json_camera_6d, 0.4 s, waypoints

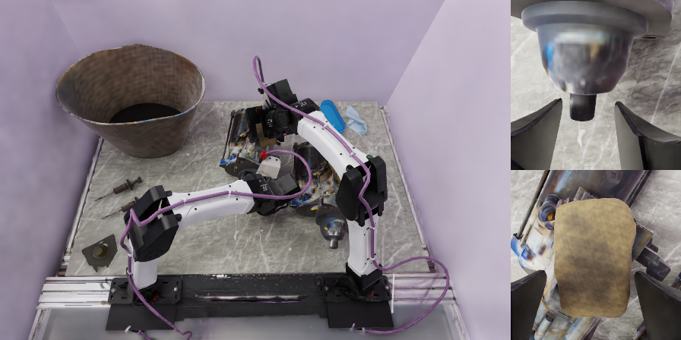R 27 -112 991, -39 -2 92, 90 -23 37, 88. L -8 82 941, -13 -19 97, 96 20 17, 52. Camera 960, 3 -52 -86
{"right": {"position": [0.027, -0.112, 0.991], "rotation": [-0.209, -0.972, -0.110, 0.899, -0.235, 0.370], "gripper": 0.088}, "left": {"position": [-0.008, 0.082, 0.941], "rotation": [0.229, -0.960, -0.161, 0.965, 0.202, 0.170], "gripper": 0.052}}

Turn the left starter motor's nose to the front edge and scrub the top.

{"right": {"position": [0.029, -0.152, 0.944], "rotation": [-0.186, -0.970, -0.158, 0.901, -0.233, 0.366], "gripper": 0.088}, "left": {"position": [-0.007, 0.083, 0.905], "rotation": [0.236, -0.956, -0.173, 0.961, 0.203, 0.188], "gripper": 0.051}}
